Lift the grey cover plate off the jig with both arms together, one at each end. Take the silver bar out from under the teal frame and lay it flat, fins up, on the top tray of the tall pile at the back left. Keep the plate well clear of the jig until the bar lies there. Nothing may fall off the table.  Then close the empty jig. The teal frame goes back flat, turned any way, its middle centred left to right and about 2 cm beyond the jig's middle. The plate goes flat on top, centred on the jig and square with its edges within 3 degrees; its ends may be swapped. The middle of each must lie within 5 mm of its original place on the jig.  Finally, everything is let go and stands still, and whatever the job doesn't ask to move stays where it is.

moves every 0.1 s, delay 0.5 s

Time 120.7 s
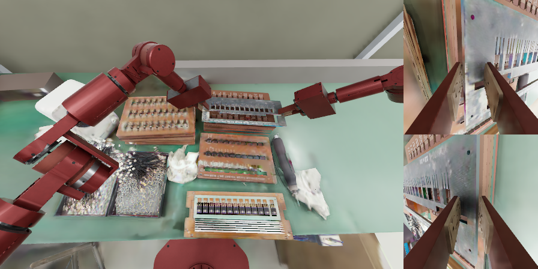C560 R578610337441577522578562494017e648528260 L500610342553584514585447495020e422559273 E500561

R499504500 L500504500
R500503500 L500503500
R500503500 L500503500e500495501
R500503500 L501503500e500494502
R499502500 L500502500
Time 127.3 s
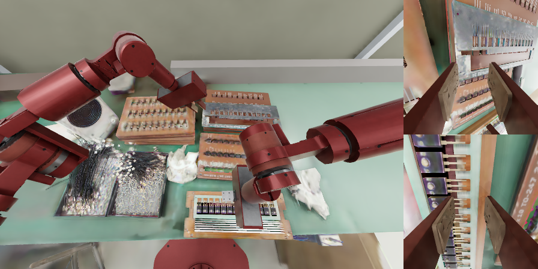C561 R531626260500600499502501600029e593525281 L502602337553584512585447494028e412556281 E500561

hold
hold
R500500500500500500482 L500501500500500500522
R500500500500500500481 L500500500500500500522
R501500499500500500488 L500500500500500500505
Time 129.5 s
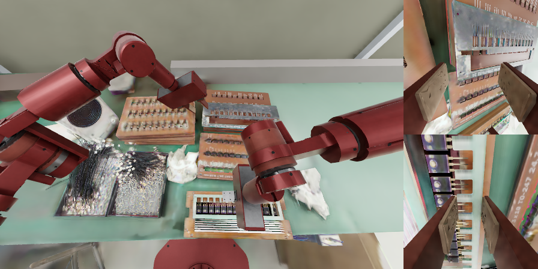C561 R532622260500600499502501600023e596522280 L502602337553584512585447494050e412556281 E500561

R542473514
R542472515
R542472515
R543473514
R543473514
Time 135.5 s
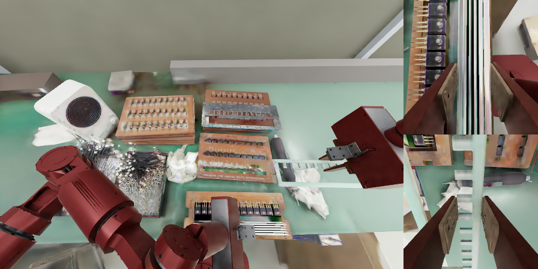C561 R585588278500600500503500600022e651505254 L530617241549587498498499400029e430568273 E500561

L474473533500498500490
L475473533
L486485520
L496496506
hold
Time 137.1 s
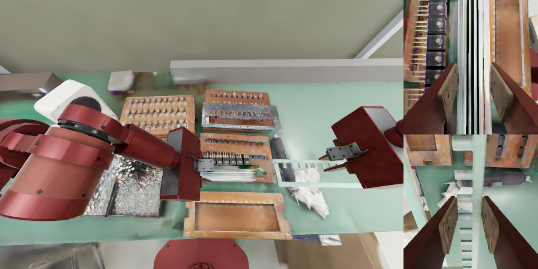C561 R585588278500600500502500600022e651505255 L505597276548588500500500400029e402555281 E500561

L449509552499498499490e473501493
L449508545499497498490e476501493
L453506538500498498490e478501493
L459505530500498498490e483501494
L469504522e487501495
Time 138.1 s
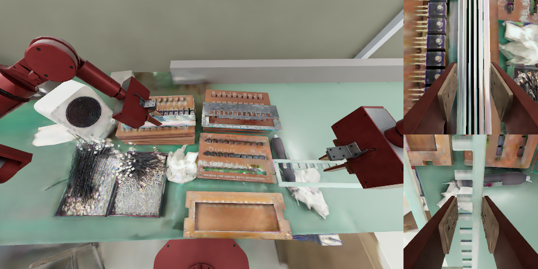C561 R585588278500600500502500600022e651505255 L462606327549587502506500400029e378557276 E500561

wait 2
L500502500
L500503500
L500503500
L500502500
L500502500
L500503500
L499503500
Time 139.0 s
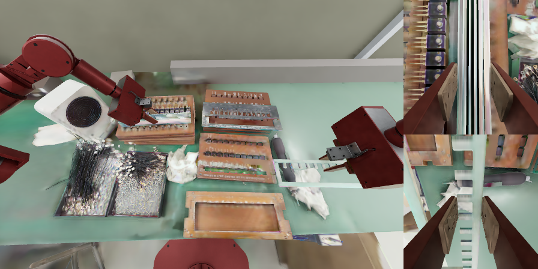C561 R585588278500600499502500600022e651505255 L459606329549587502506499400029e376557275 E500561

L500503500
L500503500
L500503500
L500503500
L500503500
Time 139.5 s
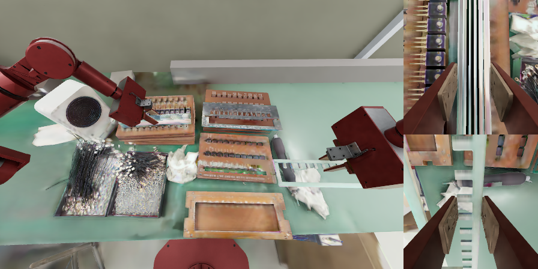C561 R585588278500600499502500600022e651505255 L459608329549587502506499400029e376557275 E500561

L500503500
L500500500
L500500500
hold
hold
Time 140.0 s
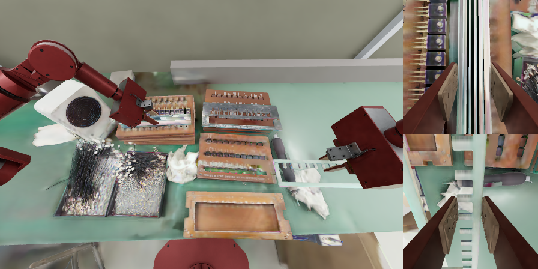C561 R585588278500600499502500600022e651505255 L459609329549587502506499400029e376558275 E500561

L500501500500500500514
L500501500500500500514
L500501500500500500505
hold
hold
hold
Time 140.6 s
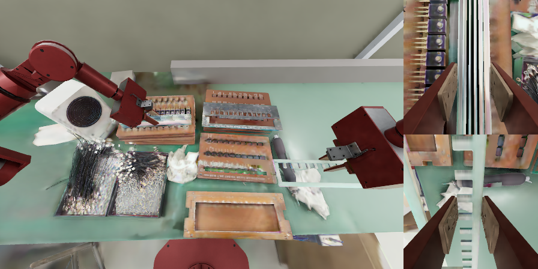C560 R579586275500600499501500600022e646503253 L453607325550587503507500400033e371556270 E500561

L500496500
L500492500
L500479500
L500469500
L501462493
L501460485
L500477491
L500494498
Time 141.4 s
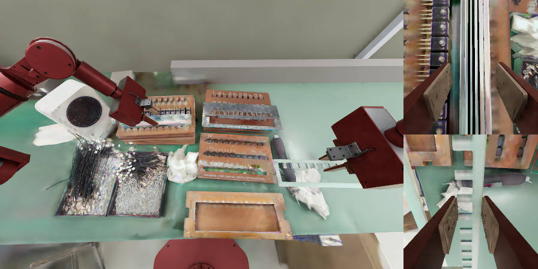C560 R579586275500600499501500600022e646503253 L453604325549587503507500400042e371555270 E500561

hold
hold
R497503501e497500503
R487510502500501499490e486501513
R474520503501501497490e470503526
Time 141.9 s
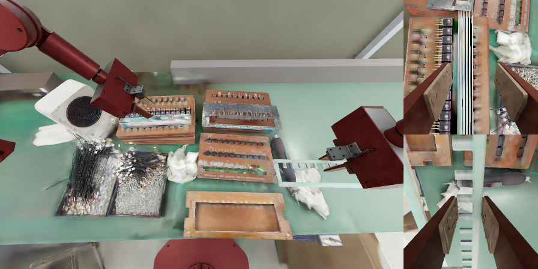C560 R579586275500600499501501600022e645503253 L454589321550587503507500400042e369547271 E500561

R461530502501501496490e455507535
R450538497500500497490e444512539
R441543490e436518538
R436545482e430523533
R435544473500498501490e429526526
R439539466500497502490e433527518
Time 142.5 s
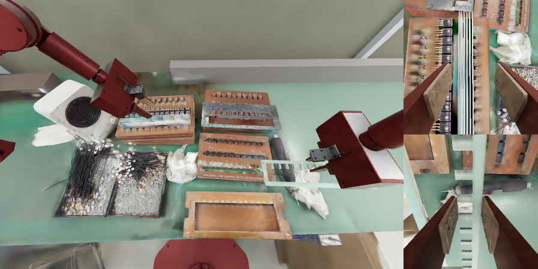C561 R576594278503600500505500600022e641506262 L460590325550587503506500400042e375549276 E500561

R447533465499497503490e442524510
R458524469499498503490e456519505
R475514480e473512502
R491505492e490505500
R498501499
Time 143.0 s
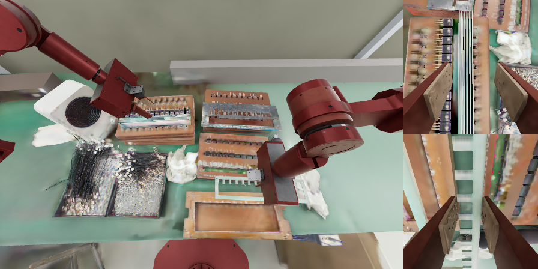C561 R545615270503600501505499600022e609516278 L459590325550587503506500400042e374549276 E500561

hold
hold
hold
R500504499e501503501
R500510498e499507501
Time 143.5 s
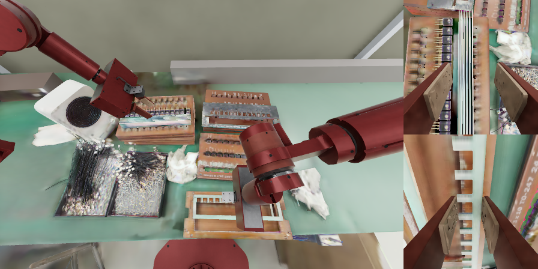C561 R530624260500600500503500600022e592523281 L459590325550587503506500400042e375549276 E500561

R500511498e498507501
R500505499e500503500
hold
hold
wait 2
R500501500e501502500
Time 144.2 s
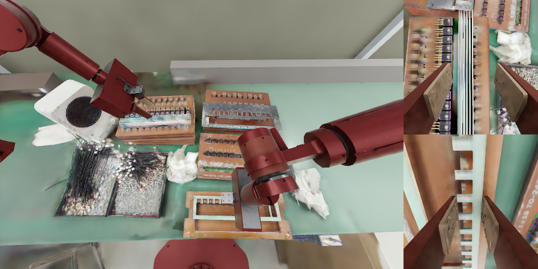C561 R530627259500600500503500600022e591526281 L459590325550587503506500400042e375549276 E500561

R500504502e501503501
R499504502e501503500
Re501501500
hold
hold
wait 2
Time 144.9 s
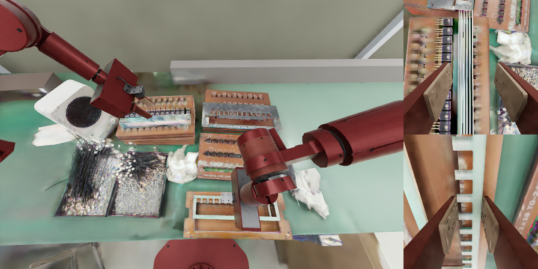C561 R530628260500600500503500600022e591526281 L459590325550587503506500400042e375549276 E500561

R500500500500499500514
R500500500500499500512
hold
hold
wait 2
R500497500
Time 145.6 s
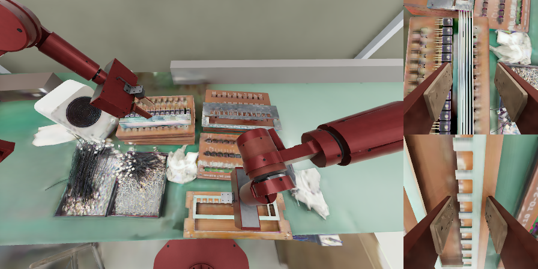C561 R530628260500600500502500600033e591527281 L459590325550587503506500400042e375549276 E500561

R500494500
R500484500
R500475500
R513473513
R526474525
R530474530
R529474530
R530474530
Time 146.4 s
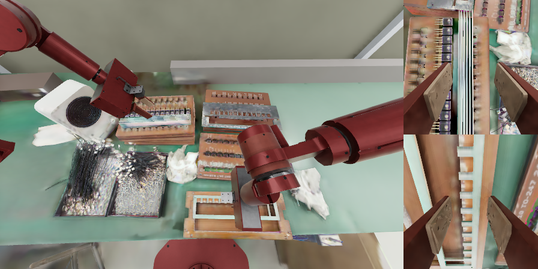C561 R530624260500600500502500600035e593524281 L459590325550587503506500400042e374549276 E500561

R530473530
R517484517
R504496504
hold
hold
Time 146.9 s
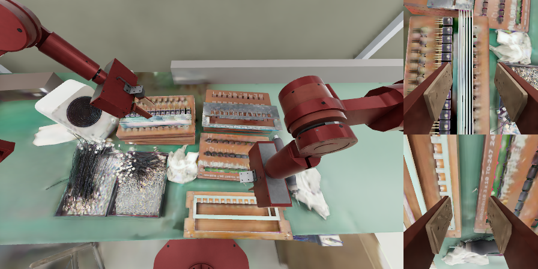C560 R537608269500600500500500600035e603514276 L454589321550587503507500400042e369548271 E500561

hold
R499500503e500502500
R496501512e498504502
R491503523500501501500e494507504
R488504532e490509505
R487506539501501501500e487512506
R488507544e485514507
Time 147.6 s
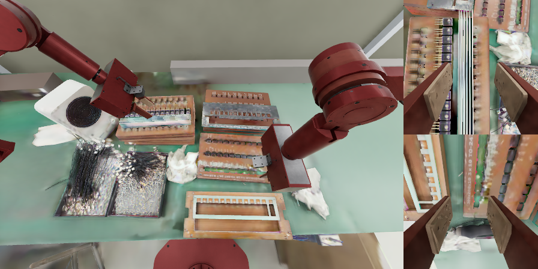C561 R549604279500600500502500600035e617513276 L459590325550587503506500400042e375549276 E500561

R490508546e483516507
R493510546500501500500e481517506
R497512544e482517505
R500513541500502500500e482517504
R503512535499503499500e483516504
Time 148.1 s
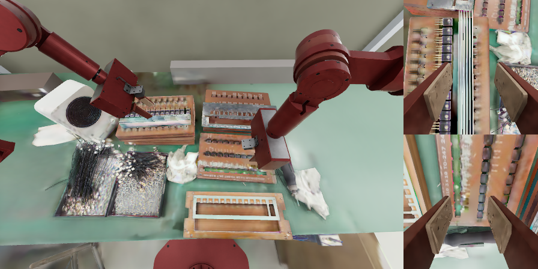C561 R543606295498600501503499600035e612517278 L459590325550587503506500400042e375549276 E500561

R505512529e484515503
R505511522e487512502
R504508516499501500500e490509501
R503505509e493506501
R501502502e497502500
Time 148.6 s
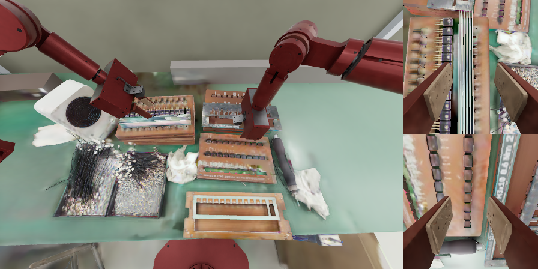C561 R542612318499600501505499600035e603525281 L459590325550587503506500400042e375549276 E500561

hold
hold
hold
hold
R500501500
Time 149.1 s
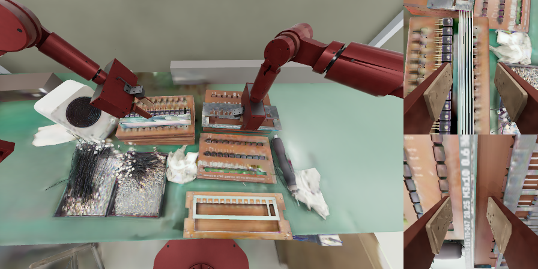C561 R544616327499600500507500600035e598530282 L459590325550587503506500400042e375549276 E500561

R500502500
R500503500
R500503500
R500502500
R499502500
R500502500
R500502500
R500502500
R500502500
R500503500
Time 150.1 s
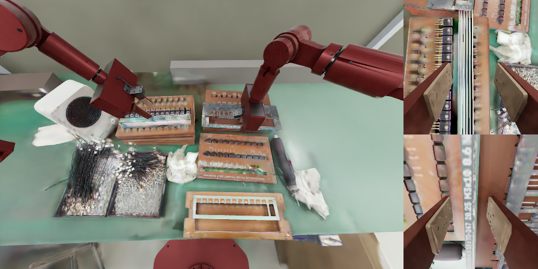C561 R544617327499600499506501600035e598531282 L459590325550587503506500400042e375549276 E500561

R500503500
R500502500
R500502500
R500503500
R500503500
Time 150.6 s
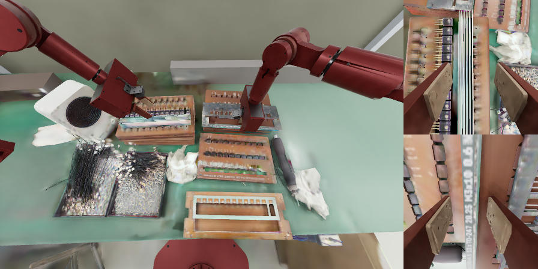C561 R544618327499600499506501600035e598532282 L459590325550587503506500400042e375549276 E500561

R500502500
R500500500
hold
R500500500
R500499500
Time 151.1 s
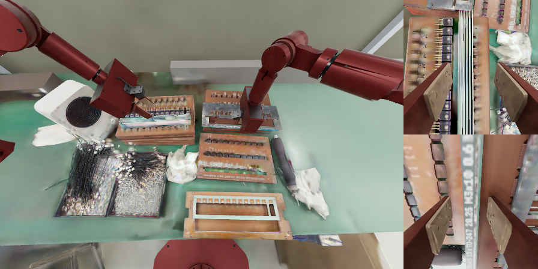C561 R544619327499600499506501600034e598532282 L459590325550587503506500400042e375549276 E500561

R500498500
hold
R500499500500500500466
R500499500500500500466
R500499500500500500487
R500500500500500500487
R500500500500500500487
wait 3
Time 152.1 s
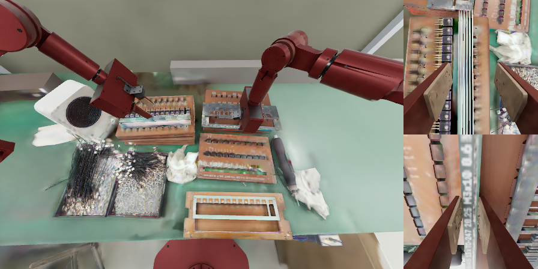C561 R544619327499600499507501600014e598532282 L459590325550587503506500400042e375549276 E500561

hold
R501498500
R500496500
R500492500
R500489500
R498484484
R497479469
R499476465
R499476465
R499476465
R499477464
R498477464
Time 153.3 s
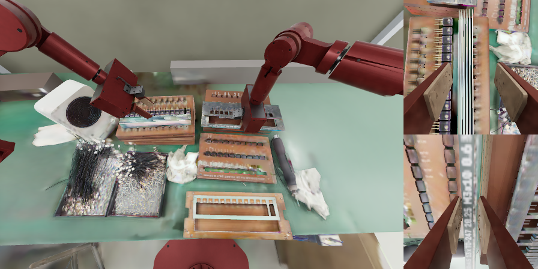C561 R543613322499600499507501600014e600528282 L459590325550587503506500400042e375549276 E500561

R498476465
R499486480
R500496496
hold
hold
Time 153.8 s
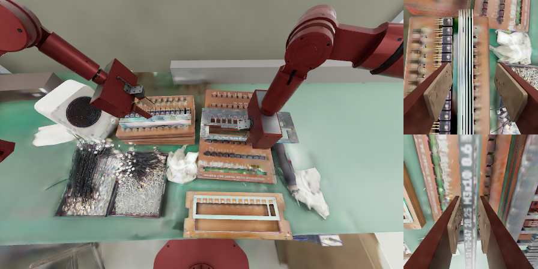C561 R542601302499600499507501600014e608517279 L459590325550587503506500400042e375549276 E500561

hold
R498502497e498501501
R495508490500500499490e494503502
R491515480501500498490e488505503
R487521471501500497490e483507504
R484526462501499497490e478510505
R484528454501498497490e475512505
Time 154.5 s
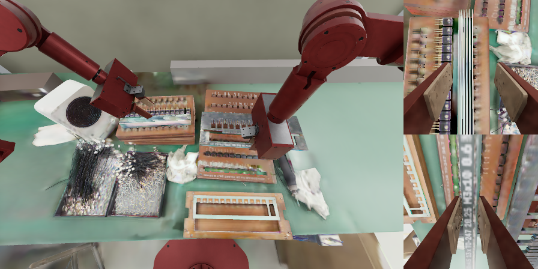C561 R542596295500600499506501600014e609512278 L459590325550587503506500400042e375549276 E500561

R485529448e473513504
R487527446501498500490e473513503
R489525443e472514502
R492522442500497501490e472514501
R495518445499497502490e475513500
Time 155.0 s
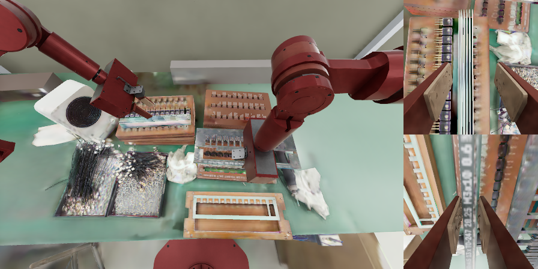C561 R536606281504600501507499600014e602516279 L459590325550587503506500400042e375549276 E500561

R497514450498498503490e478512499
R499511458498498503490e482510498
R501507468498498502490e486507498
R501504481e491504499
R500502493e496502499
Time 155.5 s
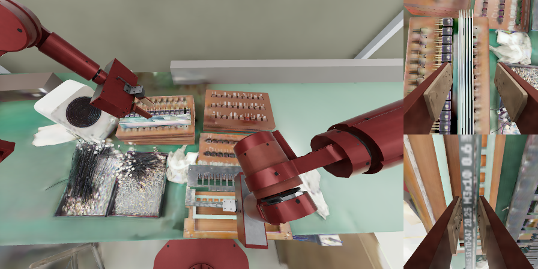C561 R530619252504600502505497600014e588523280 L459590325550587503506500400042e375549276 E500561

hold
hold
hold
hold
R500503500e499502500
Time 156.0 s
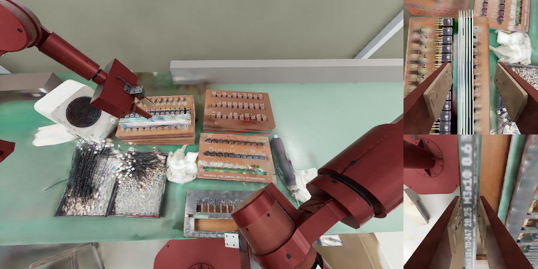C561 R530623235500600500503500600014e580527280 L459590325550587503506500400042e375549276 E500561

R499510500500499500490e497507500
R499511499e496508500
R499505499e498504500
hold
hold
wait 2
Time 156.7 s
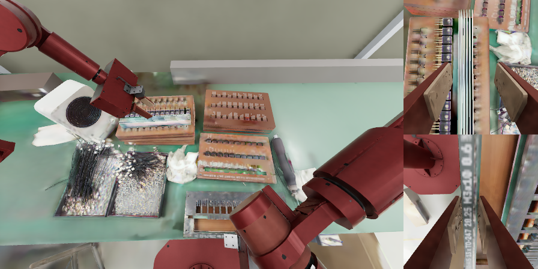C561 R530626235500600500502500600014e580528280 L459590325550587503506500400042e375549276 E500561

R500501500e500501500
R501503501e500502500
R501504501e500502500
R500502500e499501500
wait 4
R500500500500499500521
